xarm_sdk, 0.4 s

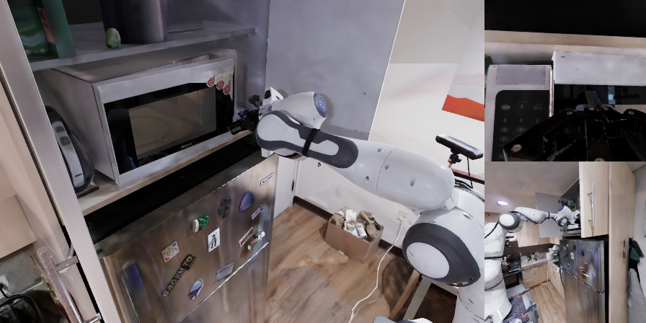R 787 -209 76, 90 -4 -44, 5 100 1, 0. Camera 252 540 512, 46 -72 -52, -84 -54 0
arm.set_servo_cartesian([787.1, -209.3, 76.0, 178.7, 63.9, 175.8])
arm.set_gripper_position(0)

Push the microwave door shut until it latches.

arm.set_servo_cartesian([831.8, -215.9, 82.2, 179.8, 65.0, 178.9])
